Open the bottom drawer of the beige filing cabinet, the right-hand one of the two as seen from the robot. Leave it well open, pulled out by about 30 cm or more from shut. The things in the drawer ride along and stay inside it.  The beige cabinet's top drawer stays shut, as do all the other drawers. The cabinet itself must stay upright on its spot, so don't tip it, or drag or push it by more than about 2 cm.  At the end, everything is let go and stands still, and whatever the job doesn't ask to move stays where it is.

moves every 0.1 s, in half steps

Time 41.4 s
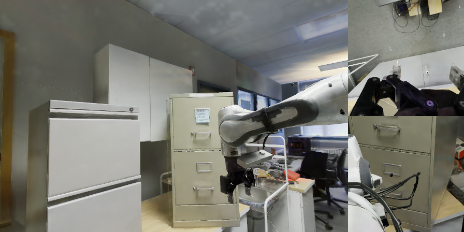C496 R559572420510599504413511452081e616499316

R490502522508494493500
R479506542517486487500
R466510567527478479500
R458512582532474474500
R454514591533472471500
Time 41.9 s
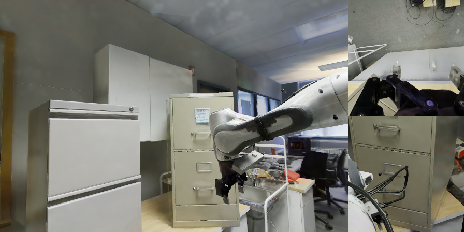C496 R556574429518596519420526445081e613499319

R454512595533474471500
R453508600534474473500
R453506602536474473500
R454504604536474474500
R456504605536474474500
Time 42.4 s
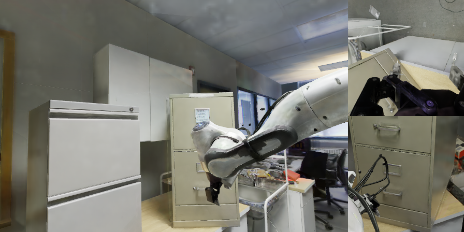C496 R548577445529585544439552441081e607498328

R459506606534474475500
R461506608534474475500
R464508609534474475500
R464508609536474474500
R466510608536474474500
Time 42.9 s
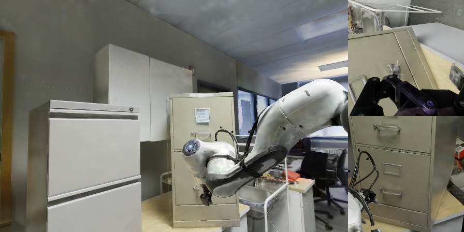C496 R543579463533566567461575446081e600499337

R468510608534472475500
R470512609534472475500
R475512610533472478500
R481508583525480484500
R485508575521482487500
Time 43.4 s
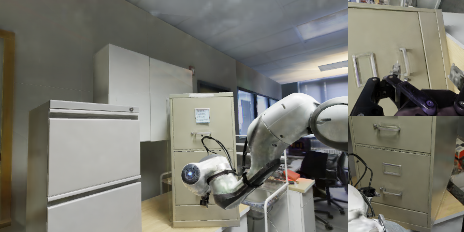C496 R540583479530546584484589458081e595502348

R488502571521484487500
R490500570520484490500
R492502557515488493500
R493502552513488494500
R494500548511490495500
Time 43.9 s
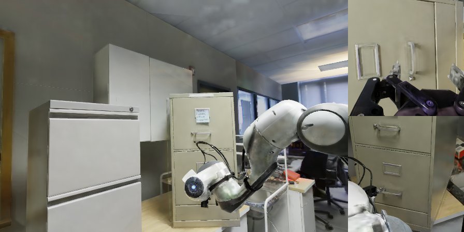C496 R539584487526534590494594466081e593504353

R494500543511490497500
R498500540510490497500
R499500538510492497500
R498500536508492498500
R498500534508492498500
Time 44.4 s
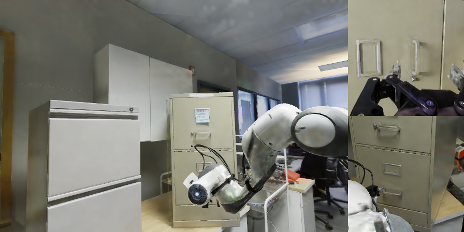C496 R539585492523528593500596471081e592506356

R497500532506494498500
R495498526504494501500
R496498522
R495496518
R496496516
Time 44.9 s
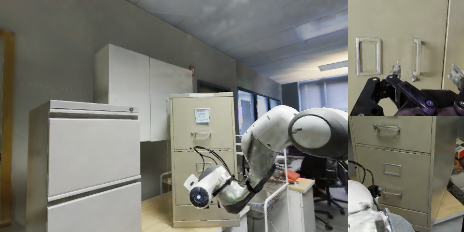C496 R539585494521526594502596473081e592506358

R496496516
R496496516
R498496513
R498498509
R499500504
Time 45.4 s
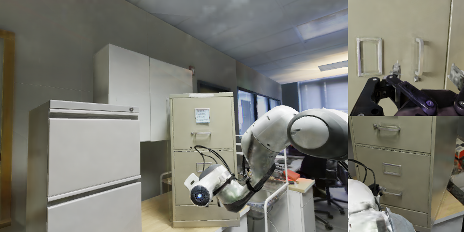C496 R539585496520526595501596474081e592507359

hold
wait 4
R504506520
R506514542
R510522562
R512530574
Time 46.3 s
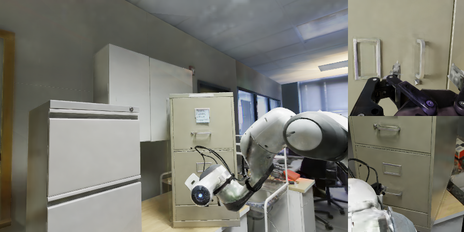C496 R540586500520525595501597474081e591508362

R511528570
R506524561
R500516548
R496510537
R495506526
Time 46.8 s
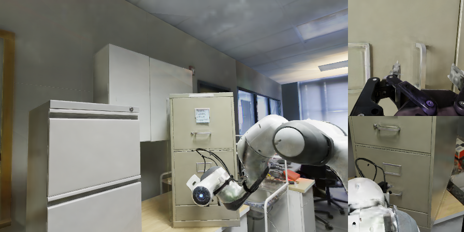C496 R542590510520526595501596474081e589512369

R498504520
R497502511500500500460
R498500507500500500460
R497500505500500500460
R499498502500500500460
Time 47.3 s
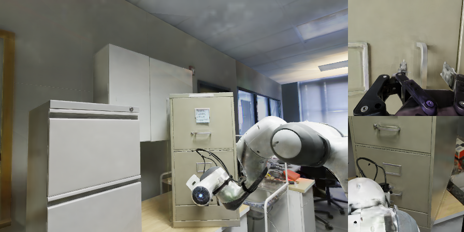C496 R542590512520525595501597474056e589514370

R499500502500500500460
R498500501500500500460
R500500500500500500460
R500500500500500500468
R500500500500500500477
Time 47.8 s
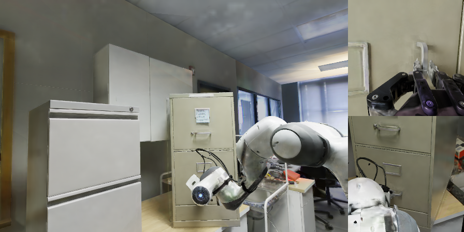C496 R542590512520525595500597474014e589514370

R500500500500500500486
R500502500500500500489
R500502500500500500489
R500502500500500500489
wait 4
R500502487
R500502473
R500502444
R501502414
R501502412
R501502385
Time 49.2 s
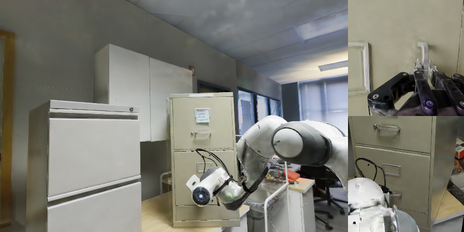C496 R542590510520525595500597474012e589512368

R501502364
R501502345
R500502360
R500502354
R501502349
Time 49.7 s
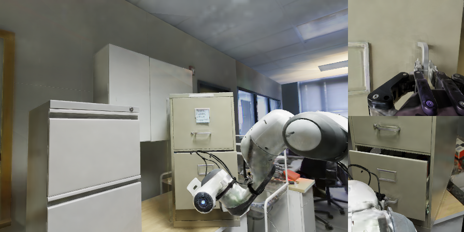C496 R542590496520525595500597475012e591507360

R501502343
R501502358
R499502352
R500502348
R500502341
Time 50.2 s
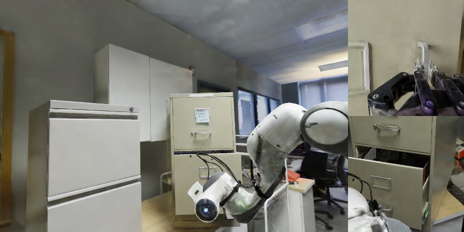C496 R542590481520525595501597475012e594503350

R501502358
R500502354
R499500352
R499500346
R500500362
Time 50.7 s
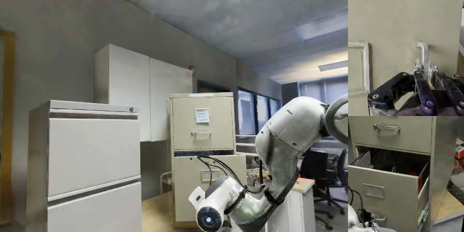C496 R542590465521525595500597474012e597500340

R499500358
R500500354
R498500348
R499500365
R498500363
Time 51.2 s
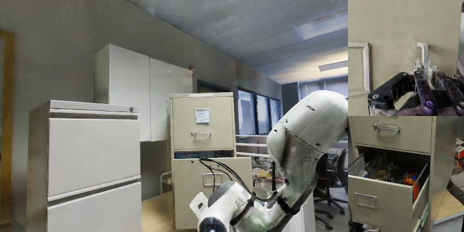C496 R542590449521525594500597474012e602499331

R498500369
R498500375
R498500384
R499500406
R497500415
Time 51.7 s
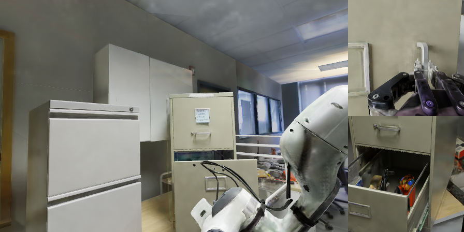C496 R542590436521525594500597474012e606498323

R498500423
R499500427
R498500430
R498500432
R498500432
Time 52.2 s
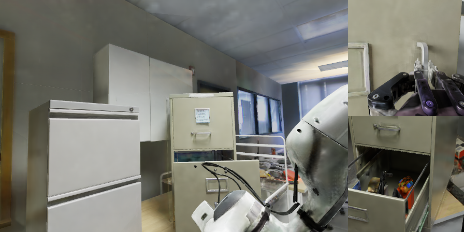C496 R542590431521525594499597474012e607498320

R499500434
R499500434
R499500440
R498500446
R498500452
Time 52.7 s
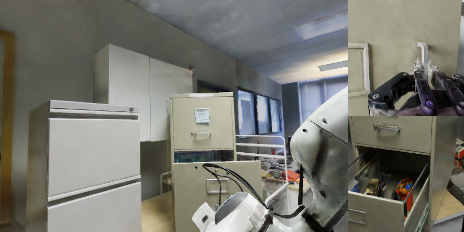C496 R542590428521525594499597474012e609498318

R499500454
R497500457
R497500457
R497500457
R497500457
R497500455499496498540
R497498455499496498540
R498498451499496498540
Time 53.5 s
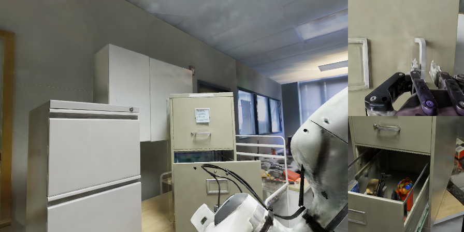C496 R539591425519526595499596473027e609499318

R510494457501500498540
R523488464503504495540
R526484467503506495540
R526482469503506495534
R525482474505506494525
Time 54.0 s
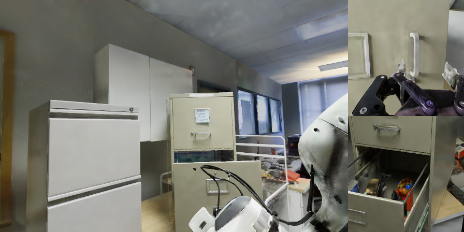C496 R537590419517527595498596473070e611499315

R527482477504504493516
R527484479504504493507
R527486479502506493500
R529486479502506493500
R528486483502506493500
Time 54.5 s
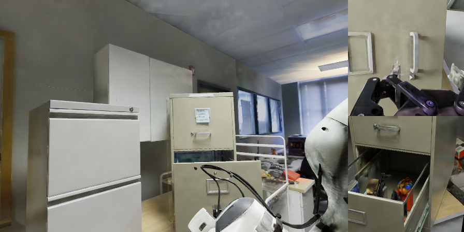C496 R536589415517527595499596473081e612499314

R530488489504506493500
R530488495504506493500
R530490497504506493500
R531492499502506493500
R529492498502506493500
